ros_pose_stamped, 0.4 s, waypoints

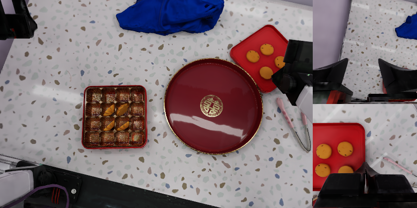R 458 -327 31, 48 -47 -74, -66 -75 4, 2. L 370 416 219, 68 15 -71, 22 -98 0, 89. Camera 145 19 735, 21 4 -98, 22 -97 1
right_pose: {position: {x: 0.4582, y: -0.3269, z: 0.0307}, orientation: {x: 0.876, y: -0.324, z: 0.328, w: 0.144}}
right_gripper: {position: 0.0017}
left_pose: {position: {x: 0.3704, y: 0.4163, z: 0.2194}, orientation: {x: -0.920, y: -0.102, z: -0.375, w: 0.039}}
left_gripper: {position: 0.0892}

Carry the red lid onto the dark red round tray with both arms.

right_pose: {position: {x: 0.4644, y: -0.3275, z: 0.0658}, orientation: {x: 0.867, y: -0.326, z: 0.351, w: 0.140}}
right_gripper: {position: 0.0000}
left_pose: {position: {x: 0.3706, y: 0.4160, z: 0.2193}, orientation: {x: -0.920, y: -0.102, z: -0.375, w: 0.039}}
